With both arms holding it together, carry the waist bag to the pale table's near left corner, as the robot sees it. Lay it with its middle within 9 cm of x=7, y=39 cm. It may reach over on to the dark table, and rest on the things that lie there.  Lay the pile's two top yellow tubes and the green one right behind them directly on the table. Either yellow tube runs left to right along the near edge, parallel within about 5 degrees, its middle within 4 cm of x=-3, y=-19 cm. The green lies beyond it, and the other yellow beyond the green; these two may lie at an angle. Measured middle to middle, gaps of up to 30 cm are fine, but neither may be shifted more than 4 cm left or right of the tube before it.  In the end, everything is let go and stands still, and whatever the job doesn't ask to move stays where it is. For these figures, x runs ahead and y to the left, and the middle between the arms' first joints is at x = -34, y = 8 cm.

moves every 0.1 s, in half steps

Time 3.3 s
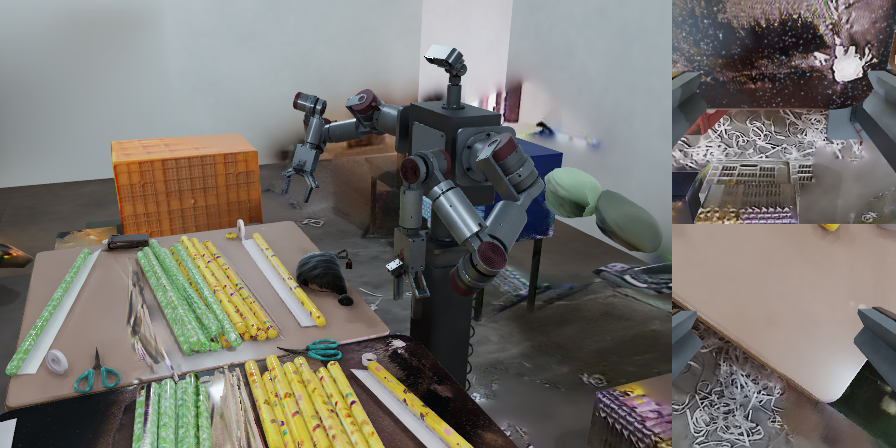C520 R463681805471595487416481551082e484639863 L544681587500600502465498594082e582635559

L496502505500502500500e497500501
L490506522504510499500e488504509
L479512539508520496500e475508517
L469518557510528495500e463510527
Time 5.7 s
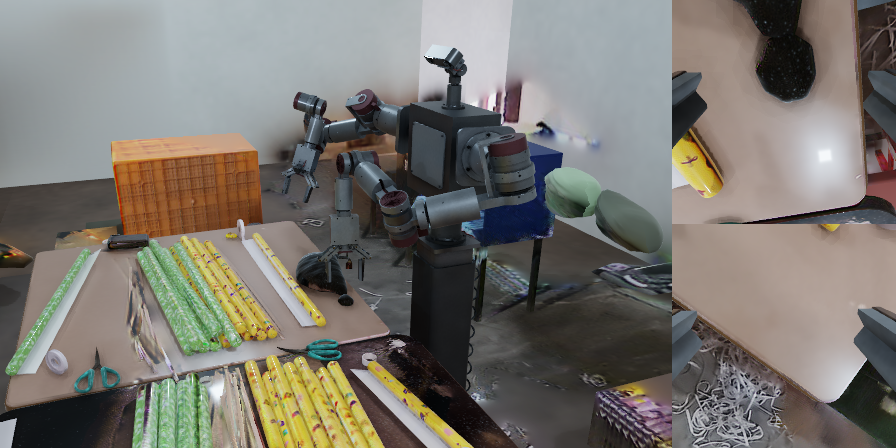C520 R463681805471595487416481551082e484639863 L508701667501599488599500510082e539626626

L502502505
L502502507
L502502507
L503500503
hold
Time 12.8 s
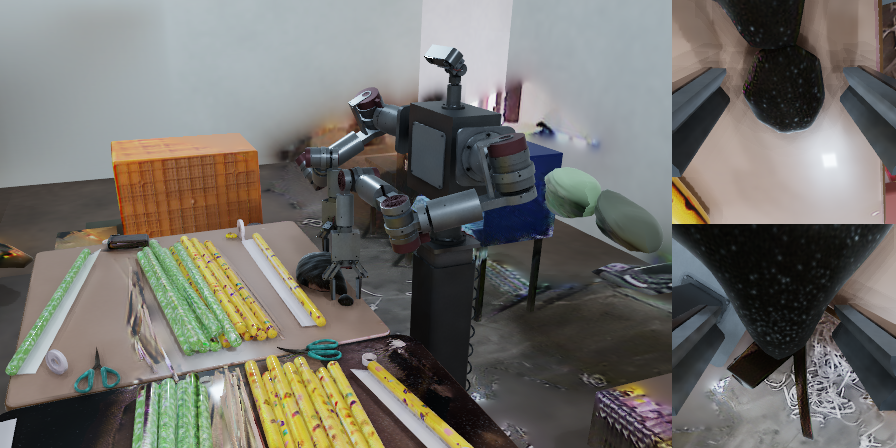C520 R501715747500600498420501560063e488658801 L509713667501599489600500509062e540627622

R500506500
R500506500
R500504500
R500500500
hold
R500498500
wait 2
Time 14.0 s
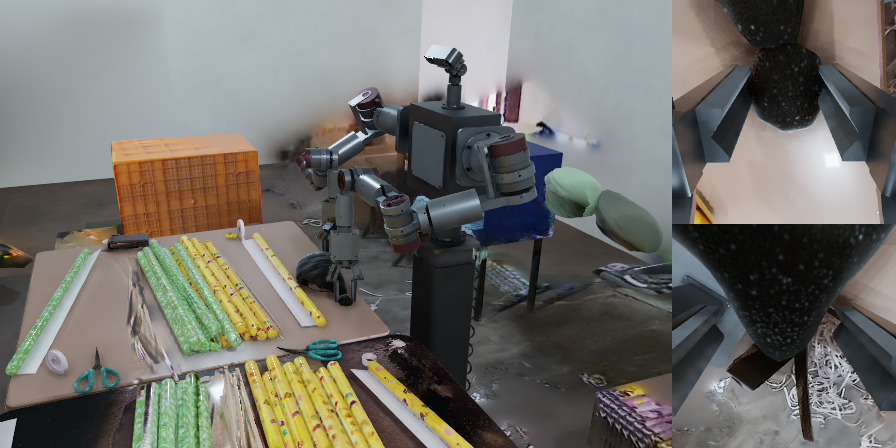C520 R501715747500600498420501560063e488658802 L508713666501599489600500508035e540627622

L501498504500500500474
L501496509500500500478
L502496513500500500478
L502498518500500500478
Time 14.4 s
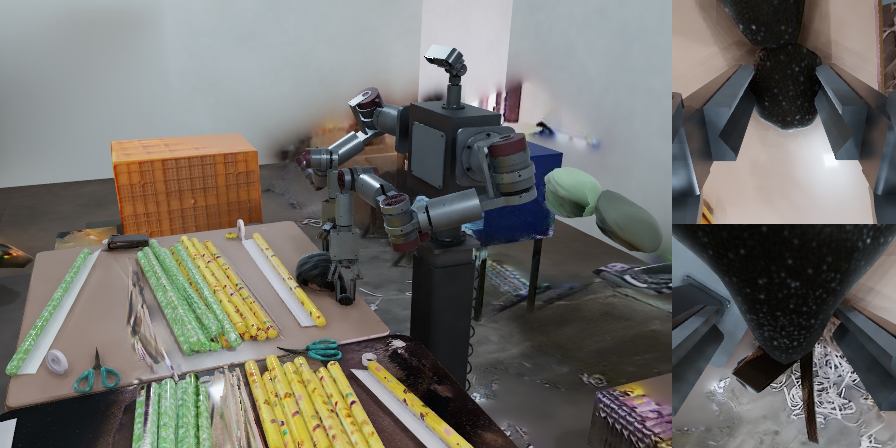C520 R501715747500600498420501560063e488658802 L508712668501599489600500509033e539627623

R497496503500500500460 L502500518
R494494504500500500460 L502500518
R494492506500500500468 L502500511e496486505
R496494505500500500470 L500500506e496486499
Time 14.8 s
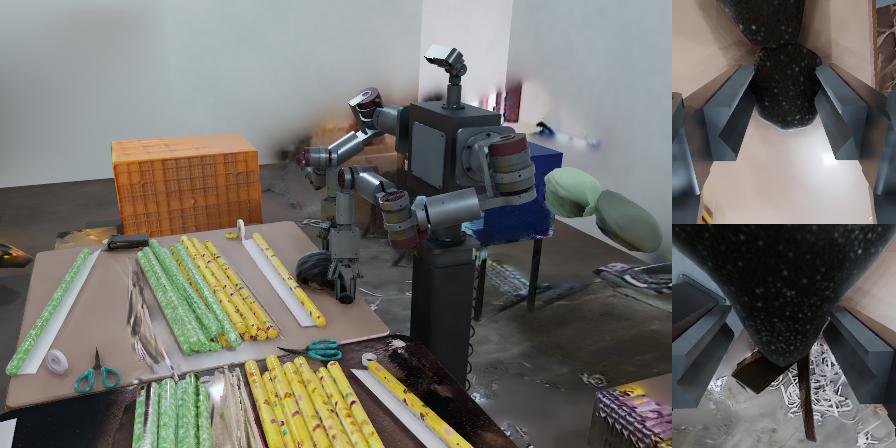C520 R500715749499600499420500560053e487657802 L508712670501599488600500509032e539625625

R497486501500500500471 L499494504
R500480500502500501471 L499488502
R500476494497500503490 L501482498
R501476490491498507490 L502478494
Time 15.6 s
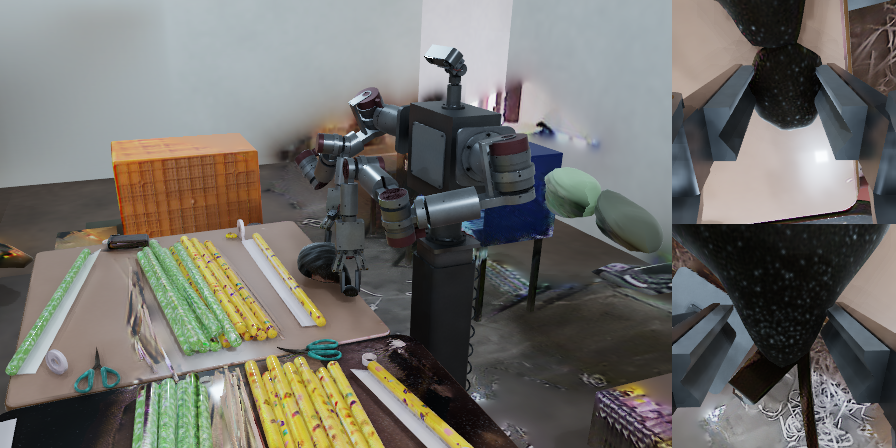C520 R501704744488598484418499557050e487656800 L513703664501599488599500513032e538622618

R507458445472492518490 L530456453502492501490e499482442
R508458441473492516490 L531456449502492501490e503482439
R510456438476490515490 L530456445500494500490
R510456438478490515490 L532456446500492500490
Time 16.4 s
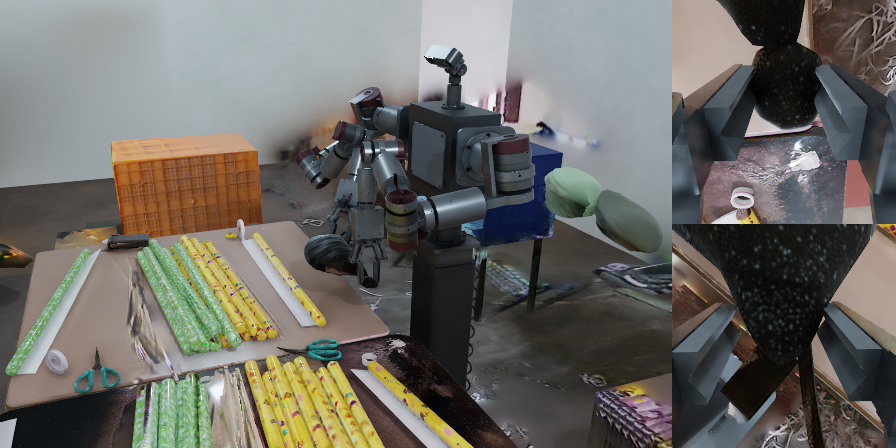C520 R504690724476587457412500548047e488654793 L524688646503599488597500524032e540617600

Re509508499
hold
hold
hold
R501502485500498500490 L505502493502498501490
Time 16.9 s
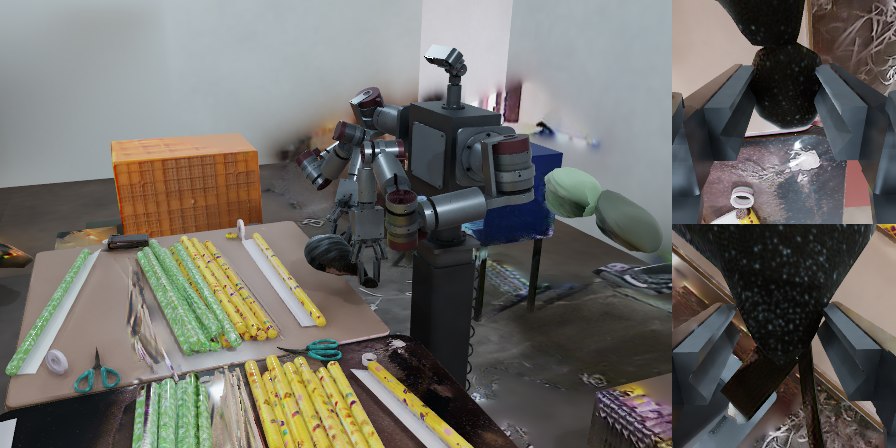C520 R504690723476587457412500548047e489655792 L524688646503599488597500524032e540617599

R503504474500496500490 L512504483
R506504470499494502490 L514504479502496501490
R506504470e520512490 L514504479
R505504468498496499490e525516490 L514506479501496498490
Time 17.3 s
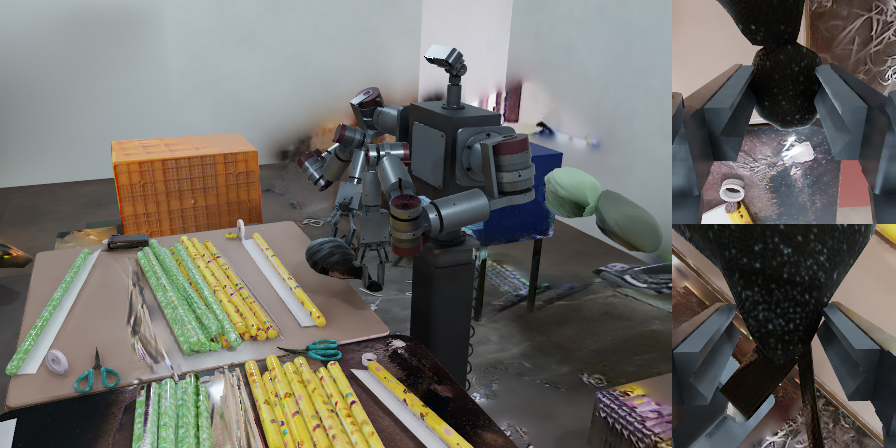C520 R504692718476587456411499545046e491655790 L527689641503599488596500527032e542619594

R509506469498496499490 L516506480
R508504473498496499490 L515504482502496501490
R506502470498494499490 L513504481
R506504470e525512490 L514506479502496501490
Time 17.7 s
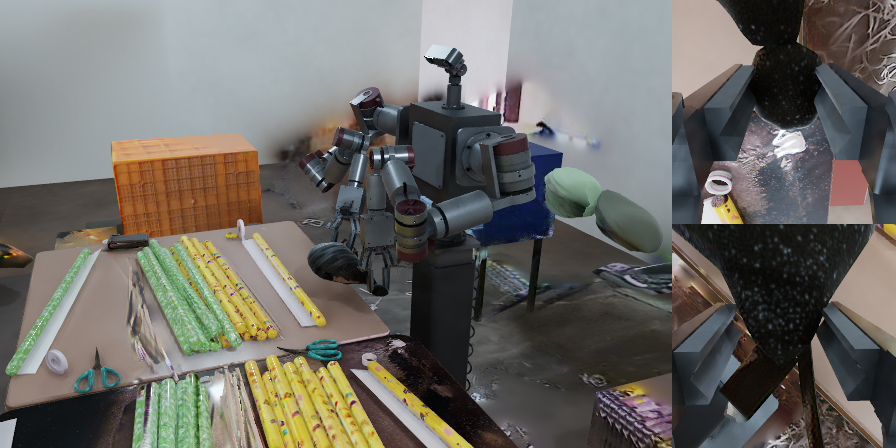C520 R505693713478587455409499542046e493656789 L531690637503599489596500530032e545620589

R507504469500496500490e530516487 L514506479
R511506468498496499490 L516506480500496500490
R509504469498494499490 L516506480
R506504470 L516508480502496501490
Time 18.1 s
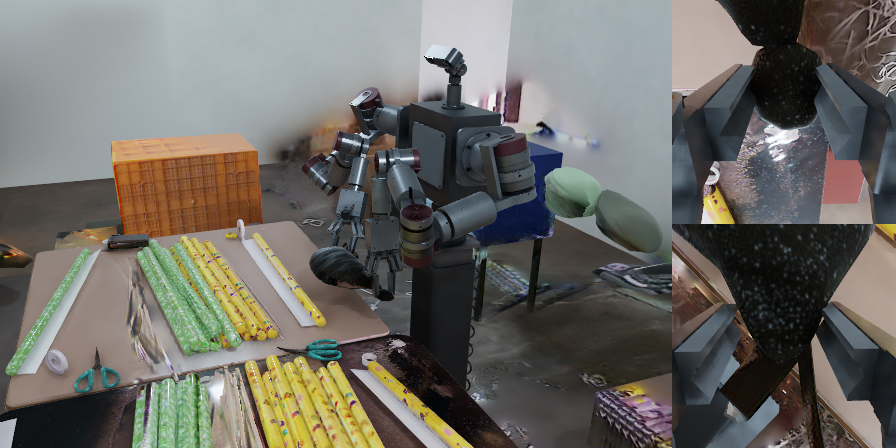C520 R506695707479587455408499540045e497658787 L534692632504599488595500533032e548622585

R506502472498496499490e523510489 L512506483
R508502471e529512491 L513506481501498498490
R511506470498496499490 L514506479501498498490
R509504469 L514506479502496501490
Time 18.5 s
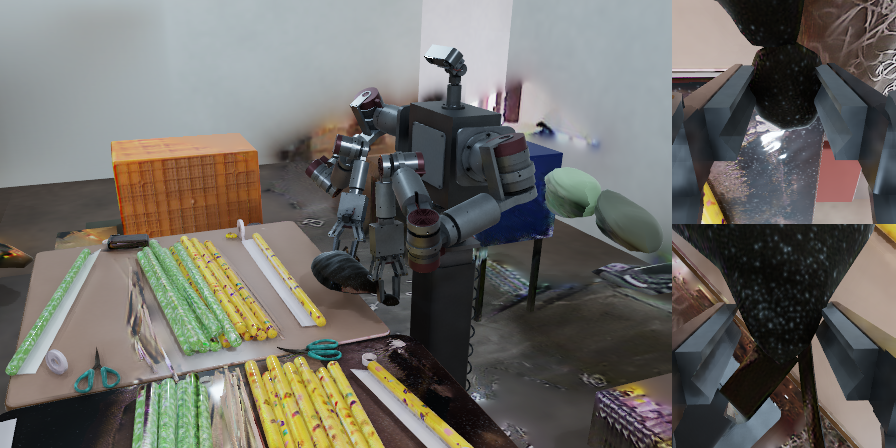C520 R507696702480587454407499537045e500659785 L537693627505599489594500535032e551623581

R507504469498494499490 L514508479
R507504469498494499490 L516508480502496501490e521520482
R507504469e521506488 L516508480e521520484
R508502473497496501490e526506488 L512506483500496500490
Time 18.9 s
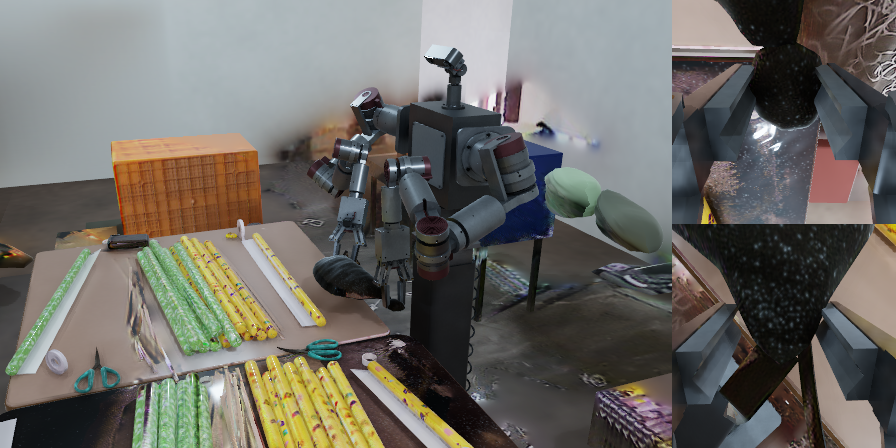C520 R508697696481586453406499535045e502659783 L540694623504599489593500538032e556626576

R510504472 L512506483
R508506471498496499490 L513508481500496500490
R509504469498494499490 L516508480
R507504469 L515508482502496501490
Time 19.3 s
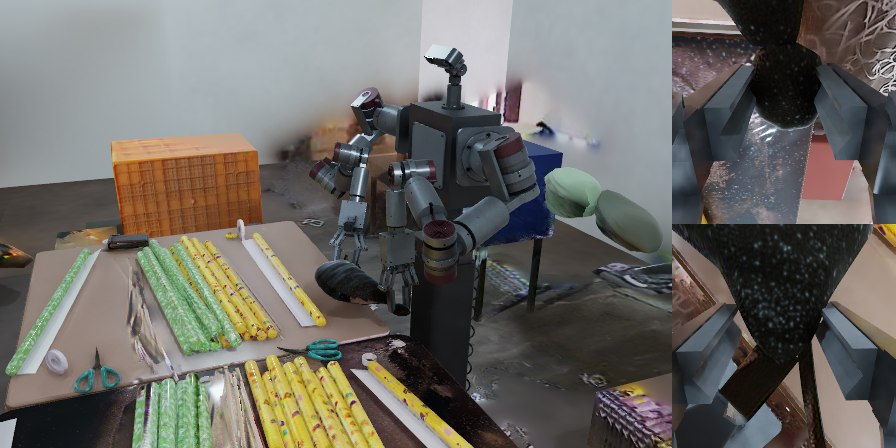C520 R509699691483586452405499532045e505659781 L543696618505599489591500541032e559627573

R507504469500496500490 L514506479
R509504469500494500490 L514508479502496501490e526520486
R506502470e517500489 L512506483e523522489
R508502471498496499490e519502490 L514508484501496498490
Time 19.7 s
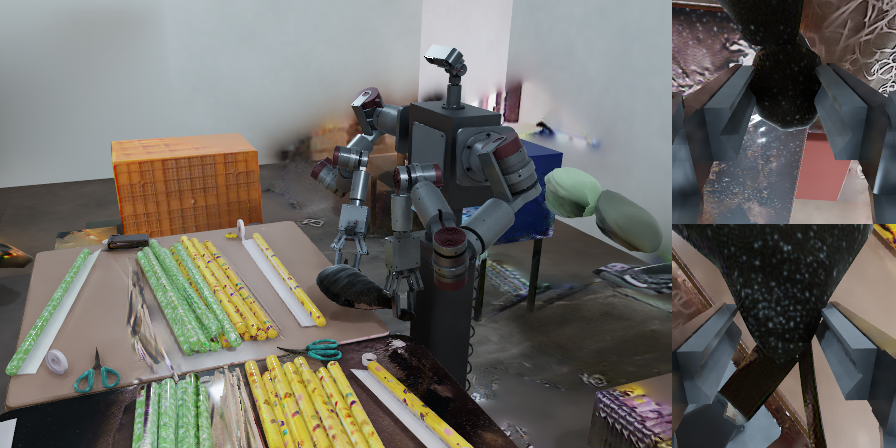C520 R509700685484586452404498529044e506658778 L546697614505599489590500543032e565630569

R511504470498496499490 L515508482
R509504469498494499490 L513508481502496501490
R507504469 L514508479
R509504469498496499490 L514508479500496500490e528516487
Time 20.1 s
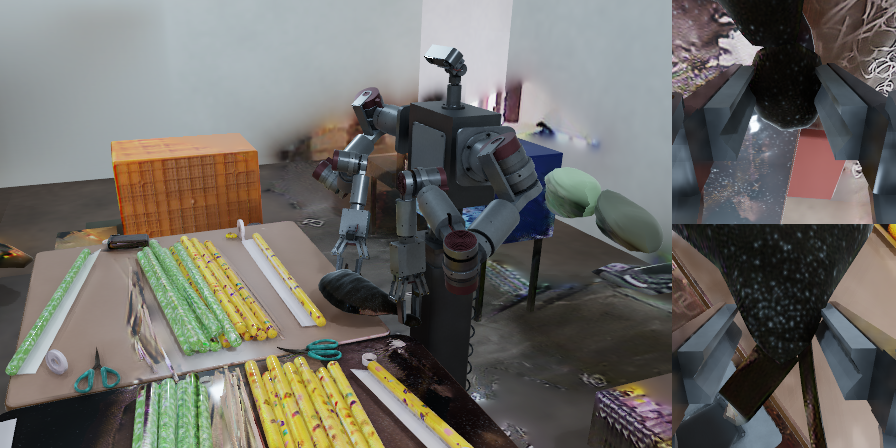C520 R510702679485586451404498526044e508657776 L549698610506599490589500546032e570631565

R509504469498494499490 L514508479e527518490
R508502471 L514508484502496501490
R508502471498496499490 L514508484
R509504469 L513508481500498500490
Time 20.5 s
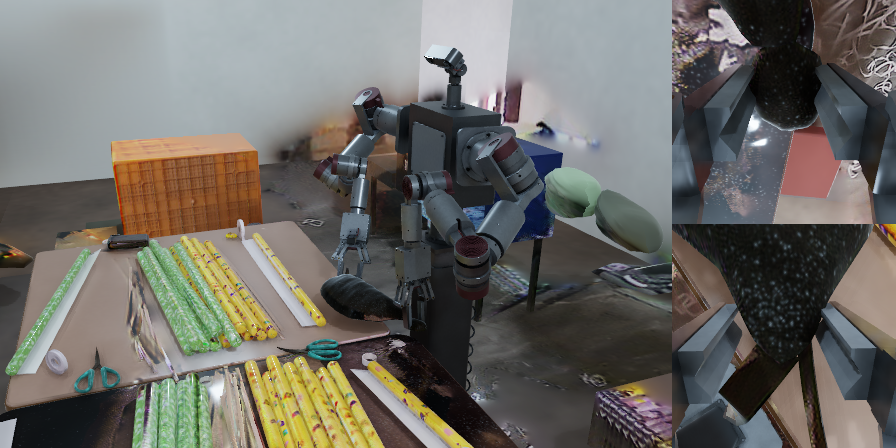C520 R511703674487586451403499523044e509655773 L552700605506599490587500549032e576633563

R509504469498496499490e518496485 L514508479500496500490
R509504469497494501490e518496485 L514508479
R511506470 L514508479502496501490e533514491
R509504469498496499490 L513508481e532518493
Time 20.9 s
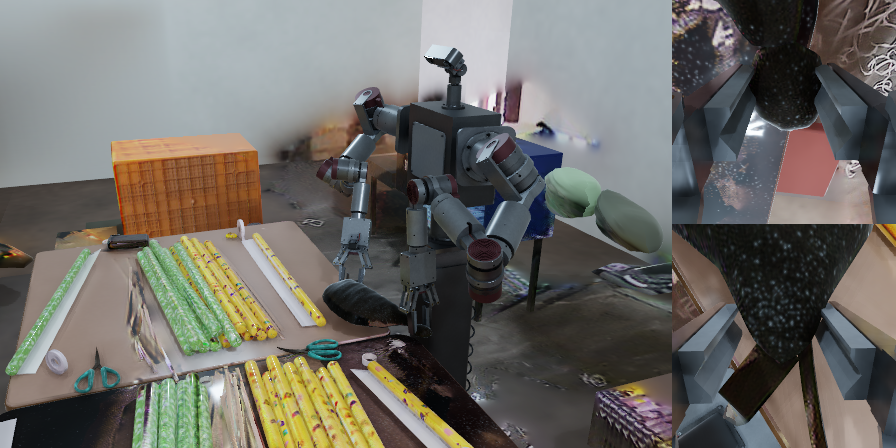C520 R512705668488585450402499521044e512654771 L555701601506599490586500551032e582633560

R509504469498494499490 L514510484501496498490
R509504469 L515510482500496500490
R509504469500494500490 L513508481
R511502470498494499490 L516508480500496500490
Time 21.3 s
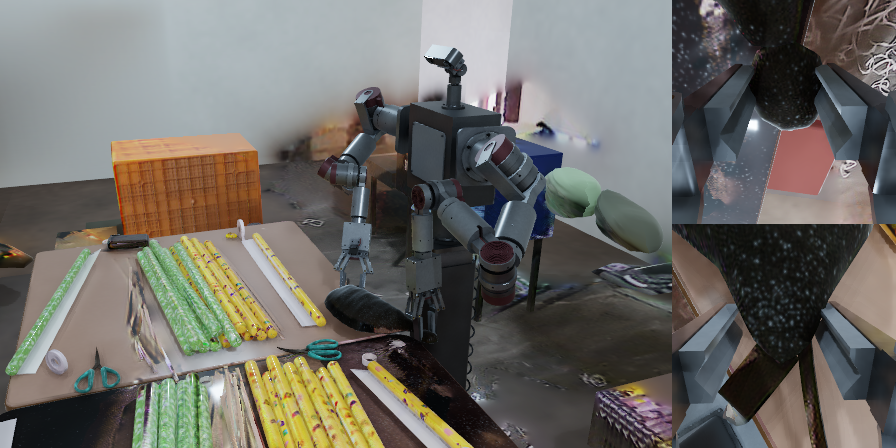C520 R513707663490586449402498518043e513651768 L558703597506599490584500554032e588634557

R509502469 L514508479
R509504469498496499490 L513508481502498501490e532506493
R510504467500494500490 L513508481502496501490e534508493
R511504470 L517510483
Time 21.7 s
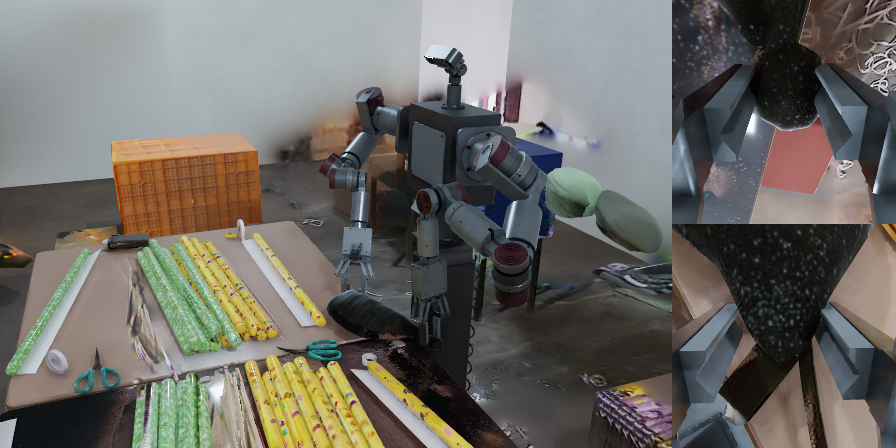C520 R514708657491586449401499515043e515648764 L561705592506599490583500556032e595634555

R510502478498496499490e498486489 L510518489501498498490
R505502487 L504526495
R505502491 L503522499
R505504493 L502520501
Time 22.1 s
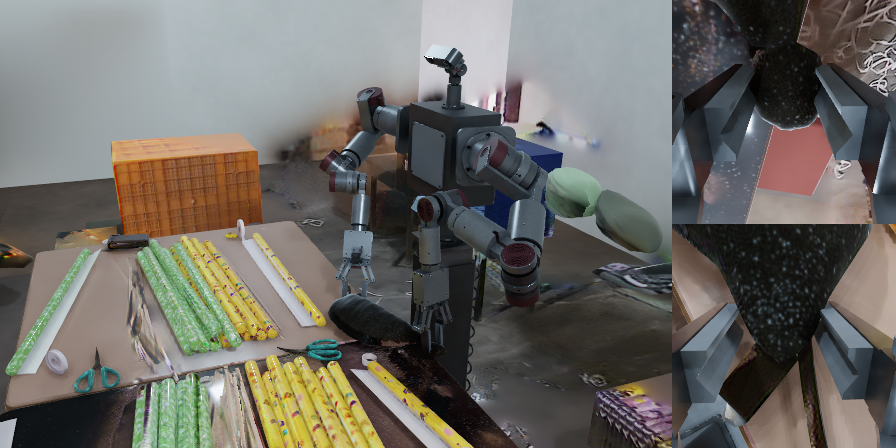C520 R514710655492586449401498513042e514646763 L562709591507599491582500557032e598634555

R504508495 L499522502e510520508
R503508497 L499518502e509522510
R505508498 L501514504
R506502502498500499529 L501508504
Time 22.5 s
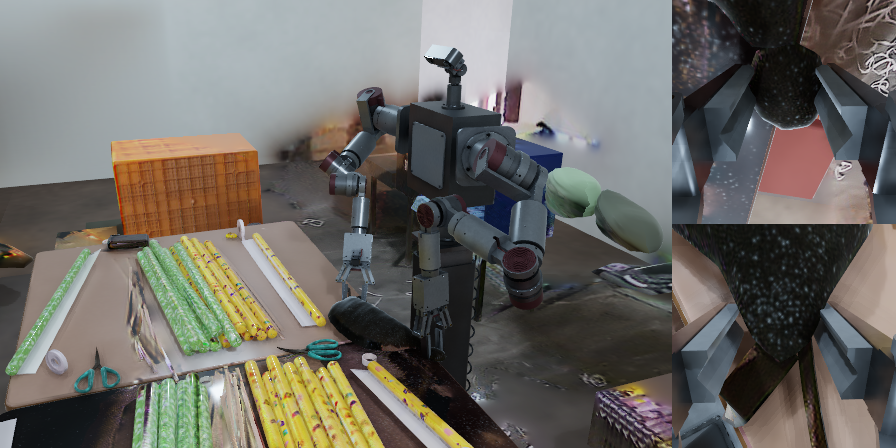C520 R515712655492585448401499513044e514647764 L562712591507599491582499557032e600637556

R506498506498500499529 L499504504
R506498513500498500523 L497500503499500502534
R503502520500500500506 L500500500500500500534
R500502517e508520513 L500500500500500500526
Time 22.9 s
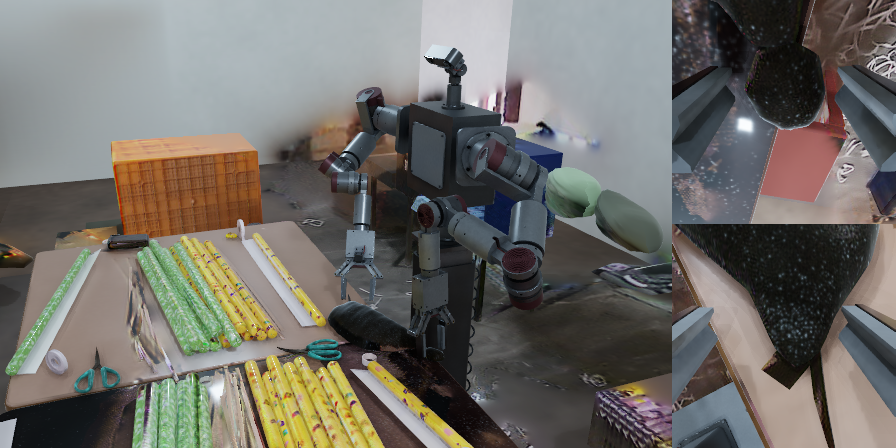C520 R517710656493584446401500512069e513649766 L562712592506599491583500556060e600637556

R500502511e512514508 L500500500500500500508e504514508
R502488511 L500486500e498512506
R502474513 L501474503
R501452522 L485454495
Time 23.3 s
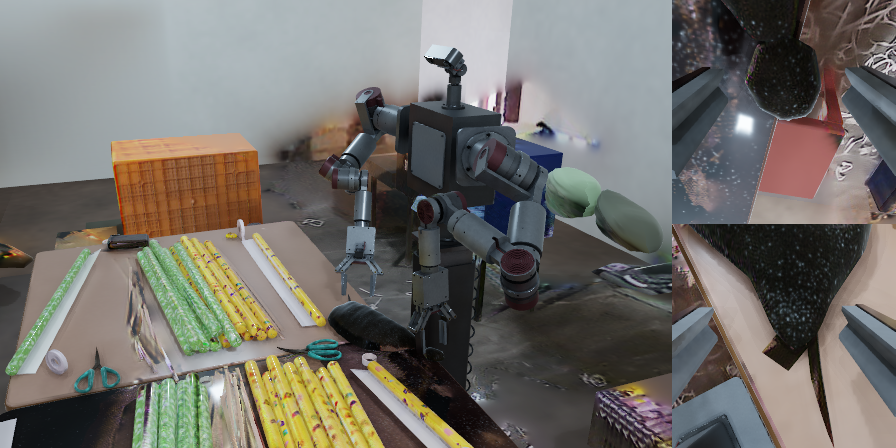C520 R517706659493584447401500513069e514651767 L562708592507599491583499556064e598638557

R503438529 L472440490
R504434542 L443434482499500502478
R506436555 L424434475499500502478
R505436568e492512516 L411430476501500503485
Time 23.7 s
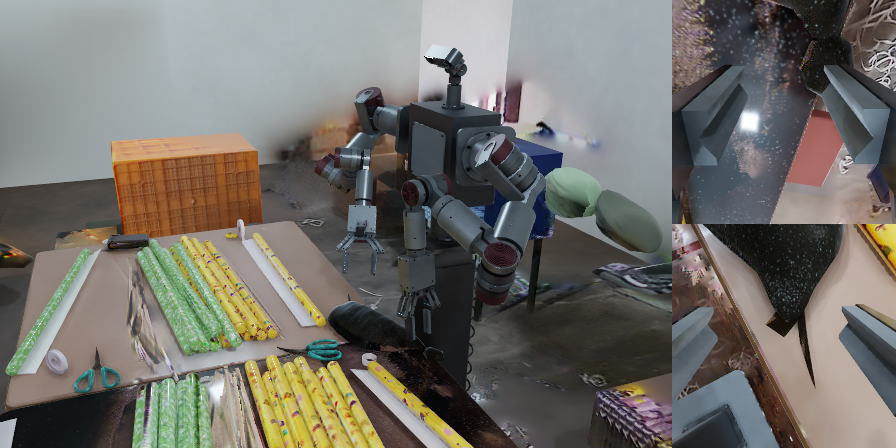C520 R519692669493584446401499513069e510651769 L551696587507599491583499556043e586634558

R505436574e495510515 L407430480
R508440577 L407430488
R508440579 L407430494e426442518
R505466546 L443458499e457456508
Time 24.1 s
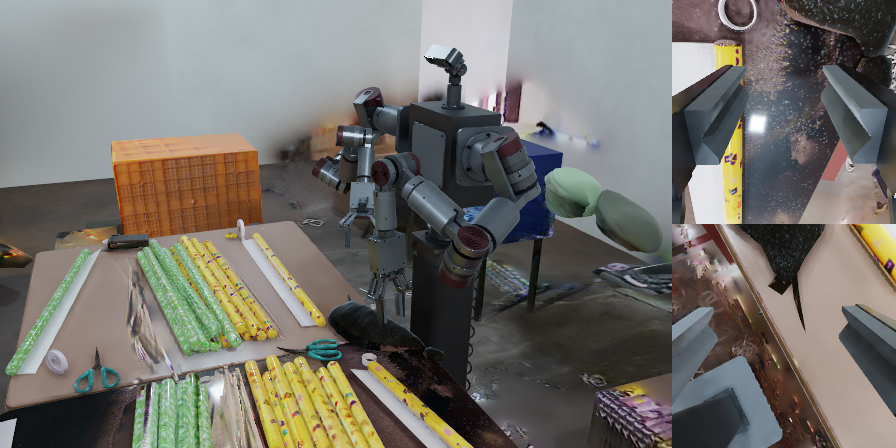C520 R520680684493584447401500513069e508652771 L533683585507599491583499556042e573626561

R500490513 L479482499
hold
hold
R500504506501500496500e498504506
R501510520500500487500e495514519
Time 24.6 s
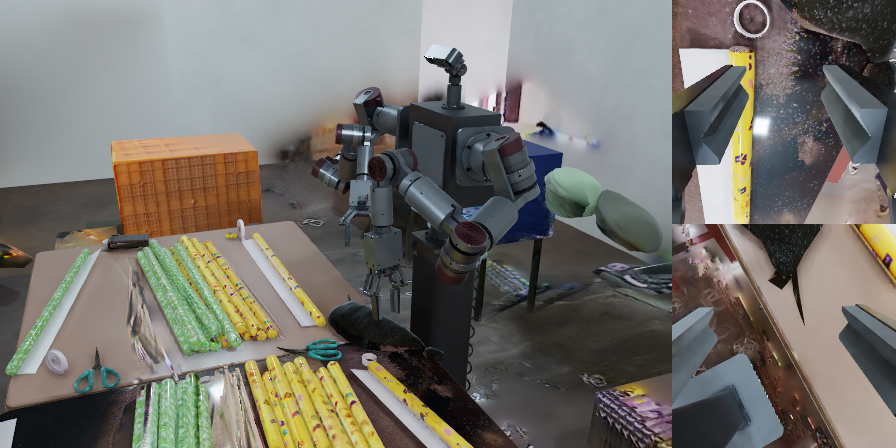C520 R520680686495584447401502513069e507653773 L532682585506599491583500556042e571624561

R503516539501502475500e493530538
R501520562500506464500e492544559
R496522582498508457500e492554580
R488522600495510454500e495560602
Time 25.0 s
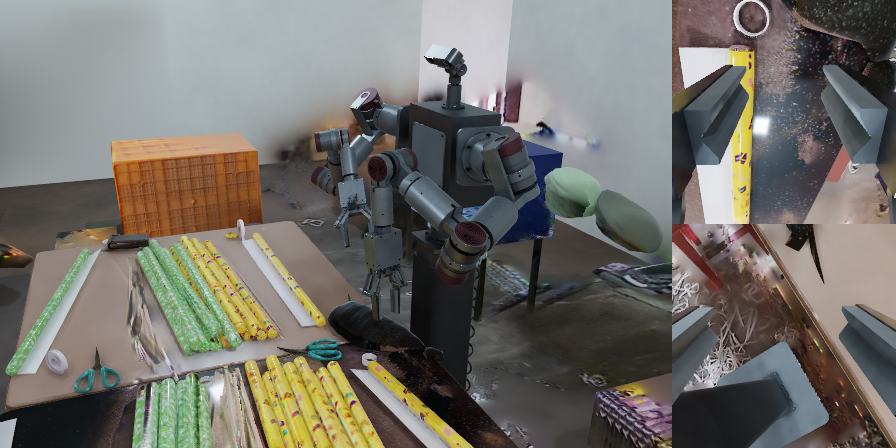C520 R520683699515582445405528516069e506661786 L532682585506599491583500556042e571624561

R476520619495512456500e499560621
R470518638495514462500e506554636
R465516655494516468500e514544650
R470514668497516478500e521532661
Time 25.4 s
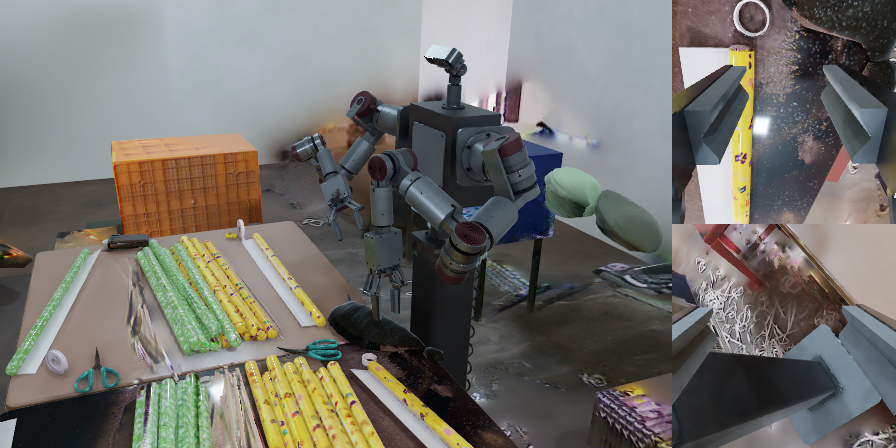C520 R515685727530573438417552521069e508671813 L532682585506599491583500556042e571624561

R476512674500514487500e527514663
R486508674503510497500e531498658
R499504668508504503500e529482649
R508502654511500506500e527468633
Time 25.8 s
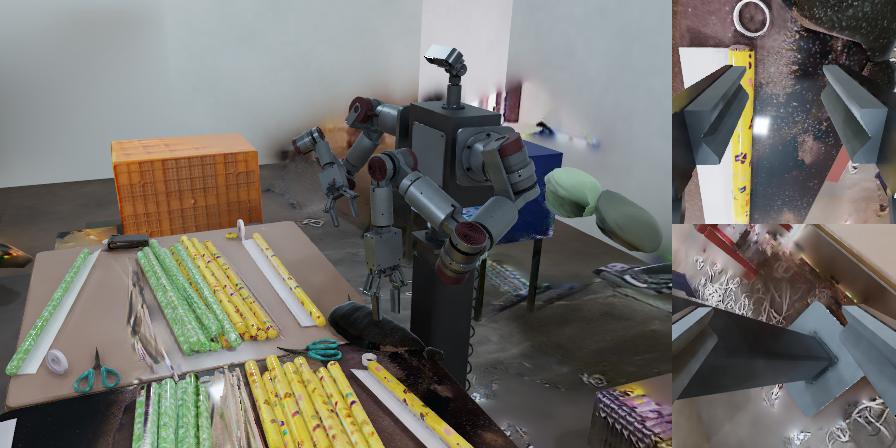C520 R513685761528573438419553526069e513670843 L532682585506599491583500556042e571624561

R515498635512496507500e523462613
R518498610512494507500e517462589
R516498580511494506500e512468566
R512498549507498505500e507478539
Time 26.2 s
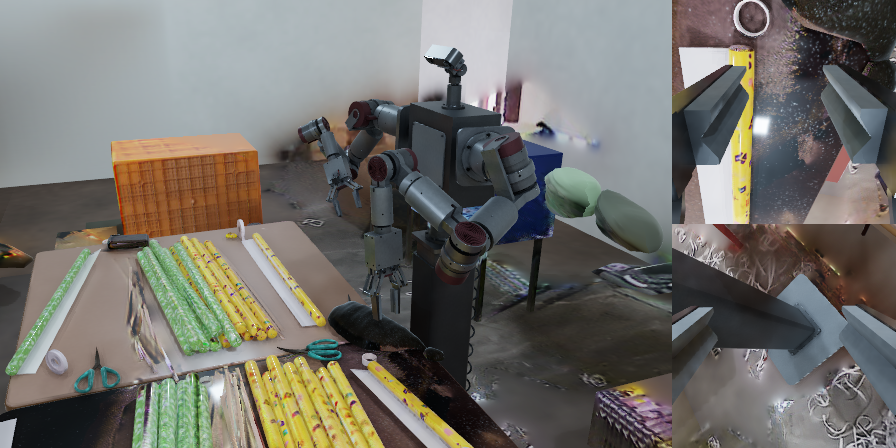C520 R515684781526579444416547527069e516664859 L532682585506599491583500556042e571624561

R505500521e501490515
R501500504
hold
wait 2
L492502506e497500503
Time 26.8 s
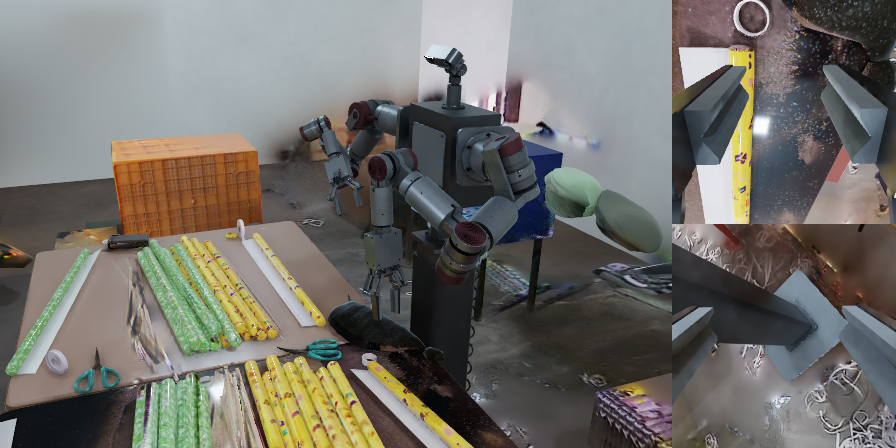C520 R516684782526579445416546528069e517663861 L532682585506599491583500556042e570624562

L469510521503500503500e485502512
L441520540509502505500e470502523
L415528554511502506500e456502535
L390532565510502508500e443498547
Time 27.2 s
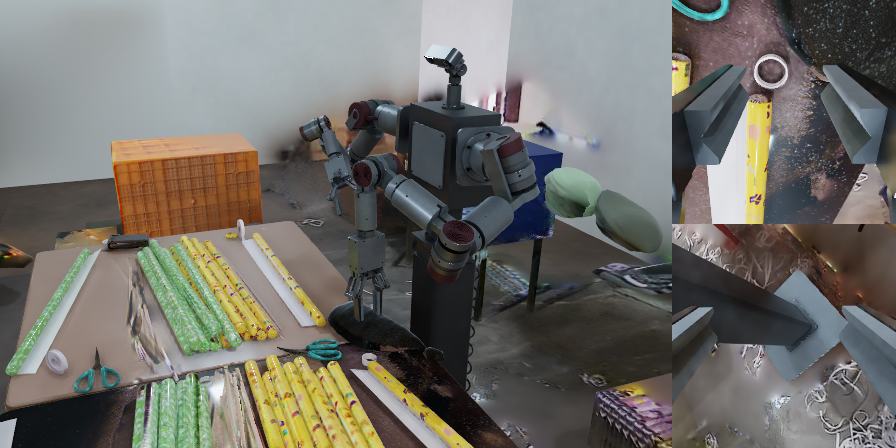C520 R516684782526579445416546528069e517663861 L518687593503600497583499556042e564625567

L371534569507504511500e437494558
L359534566503506516500e434492566
L354532558498508518500e436490573
L353526547493508521500e440486578
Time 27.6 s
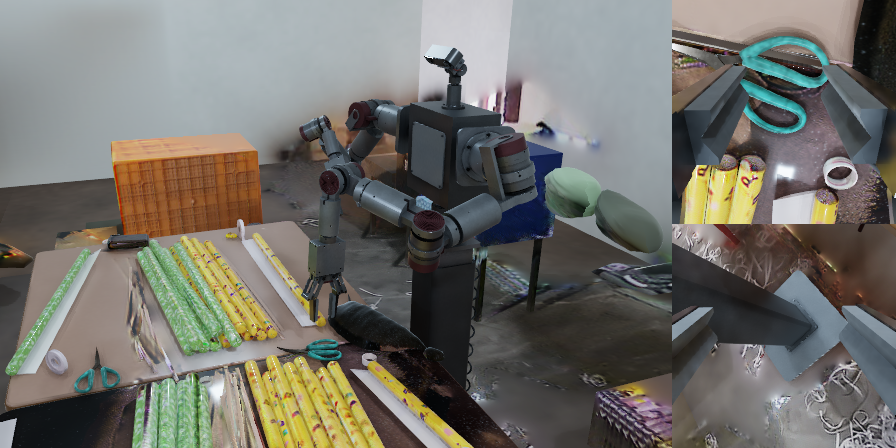C520 R516684782526579445416546528070e517663861 L489694605491600498585508552042e552623580

L357516538487508523500e446484578
L367506527486510522500e454482575
L381496519484512522500e462482569
L400488511484510520500e472484560
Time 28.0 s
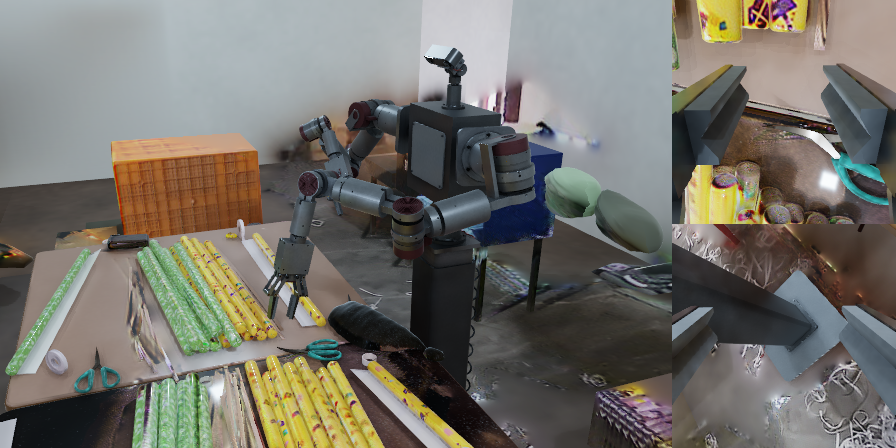C520 R516684782526579445416546528070e517663861 L463695609475596489586527544042e543620594

L425484509488508515500e479488546
L456488505492504510500e488492528
L482494504e496496511
hold
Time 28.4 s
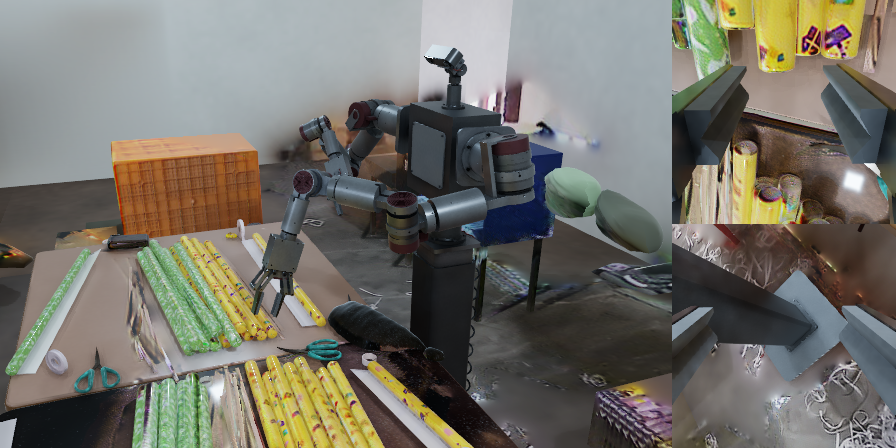C520 R516684782526579445416546528070e517663861 L455694610470594485585534540042e540618600

hold
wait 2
L493510502
L484518503
L482522504
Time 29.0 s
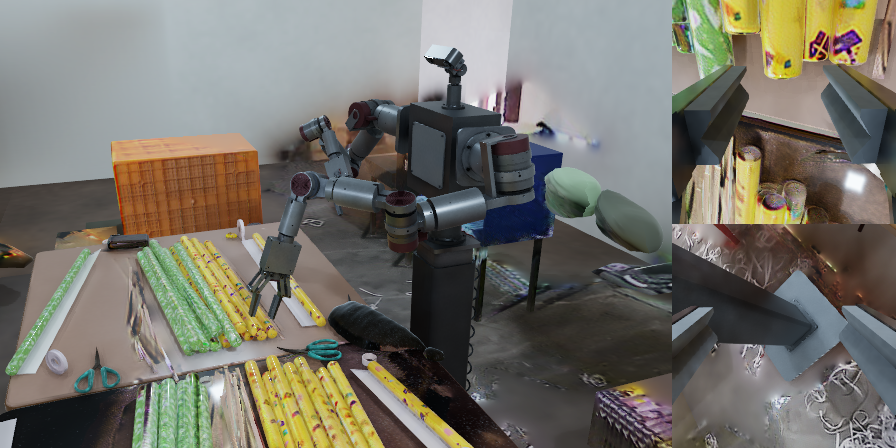C520 R516684782526579445416546528070e517663861 L453696609469594485585535540042e540619602

L483522507
L485520507
L489522502
L492524499
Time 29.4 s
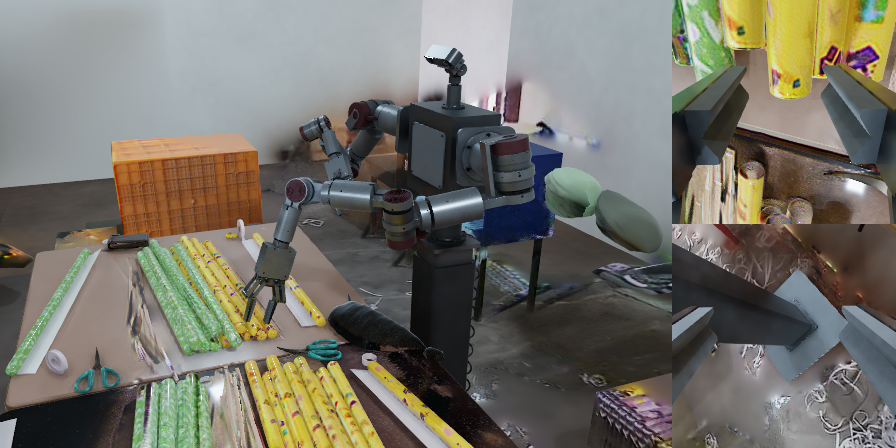C520 R516684782526579445416546528070e517663861 L449699610469594485585535540042e539619607

L494522498
L494520500
L494520498
L496516501
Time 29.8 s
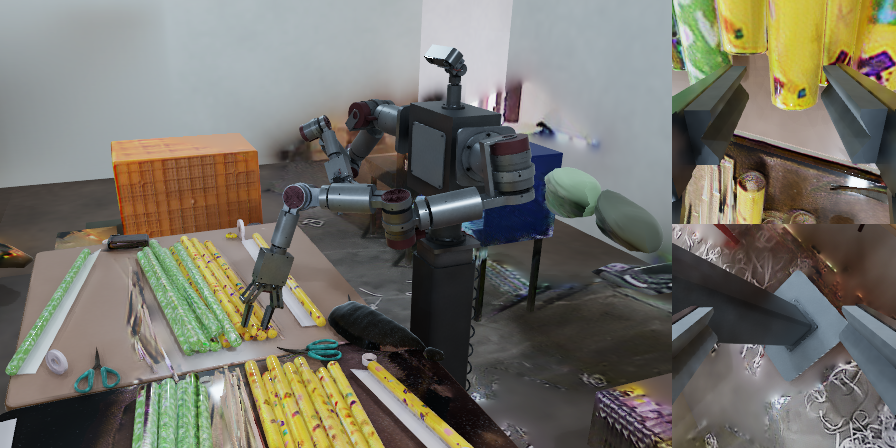C520 R516684782526579445416546528070e517663861 L448703609469594485585535540042e538620611

L497512501
L499506502501500498460
L500502500501500498460
L499500502502500501470
